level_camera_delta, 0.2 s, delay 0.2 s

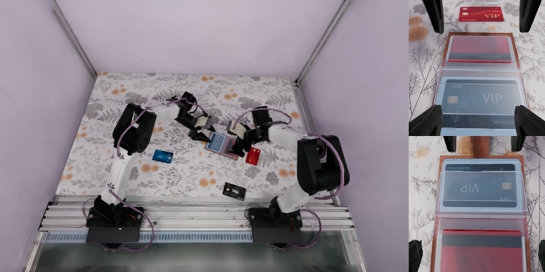R 158 793 420, -57 80 19, 35 2 94, 92. L 62 804 460, 83 47 -31, -34 -1 -94, 59. Camera 850, 4 87 49, 100 -4 0

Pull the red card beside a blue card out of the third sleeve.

R494508503500501500495 L488511503499500501499
